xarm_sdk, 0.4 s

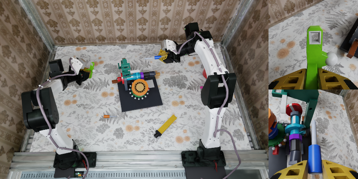R 449 -117 226, 8 84 -54, 97 7 25, 15. L 444 272 123, 63 -61 -47, -70 -72 0, 12. Camera -161 0 965, 50 2 -87, 0 -100 -2
right.set_servo_cartesian([448.6, -117.1, 226.3, 154.8, -53.6, 114.7])
right.set_gripper_position(141)
left.set_servo_cartesian([443.9, 271.5, 122.5, -179.7, -62.0, -44.4])
left.set_gripper_position(106)

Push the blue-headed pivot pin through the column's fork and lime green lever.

right.set_servo_cartesian([464.9, -71.7, 200.3, 151.4, -56.9, 123.4])
right.set_gripper_position(0)
left.set_servo_cartesian([435.5, 244.9, 147.1, -147.2, -66.8, -83.8])
left.set_gripper_position(0)
